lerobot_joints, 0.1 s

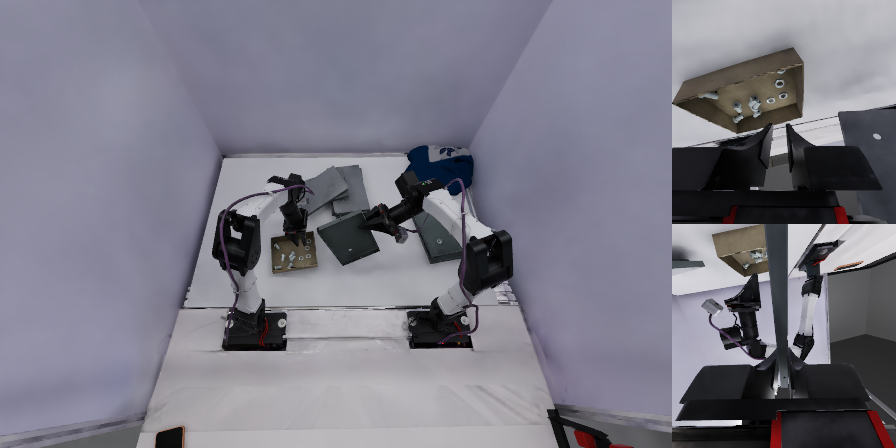R joints 19 93 76 -66 -59 108, 243 -46 245, -24 83 -51, -97 -18 16, 11. L joints -19 109 83 -68 13 -17, 269 162 88, -15 -20 -97, -1 -98 20, 23. Camera -167 40 969, 50 -1 -87, -1 -100 0
{"right_j1.pos": 19.0, "right_j2.pos": 93.1, "right_j3.pos": 76.3, "right_j4.pos": -66.4, "right_j5.pos": -59.0, "right_j6.pos": 108.1, "right_grip.pos": 13, "left_j1.pos": -18.8, "left_j2.pos": 108.7, "left_j3.pos": 82.8, "left_j4.pos": -68.4, "left_j5.pos": 13.3, "left_j6.pos": -16.9, "left_grip.pos": 25}

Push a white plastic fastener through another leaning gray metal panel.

{"right_j1.pos": 19.0, "right_j2.pos": 93.1, "right_j3.pos": 76.3, "right_j4.pos": -66.4, "right_j5.pos": -58.9, "right_j6.pos": 108.1, "right_grip.pos": 0, "left_j1.pos": -16.4, "left_j2.pos": 104.9, "left_j3.pos": 75.7, "left_j4.pos": -64.6, "left_j5.pos": 4.2, "left_j6.pos": -11.1, "left_grip.pos": 33}
